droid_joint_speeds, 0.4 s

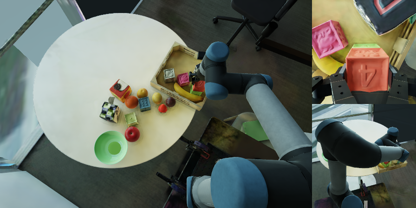R joints -242 -81 116 -126 -90 4, 346 -370 109, 0 -1 -100, -92 -40 1, 52. Camera 351 57 983, 14 -24 -96, -86 -51 1

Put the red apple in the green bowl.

[0.00, -0.07, -0.05, 0.11, 0.00, 0.00, 0.23]
